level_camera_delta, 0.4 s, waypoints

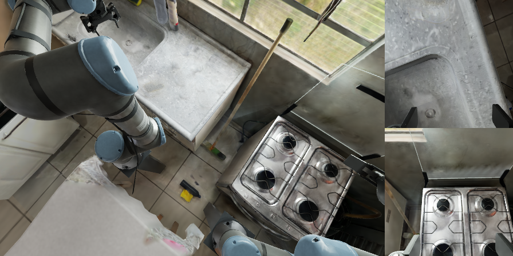R 437 481 25, 30 87 39, 80 -1 -61, 87. L -376 685 646, -1 100 3, -85 1 -53, 88. Camera 1821, 0 96 27, 100 0 0

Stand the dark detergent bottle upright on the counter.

R500500500500500500501 L388494414499467499500
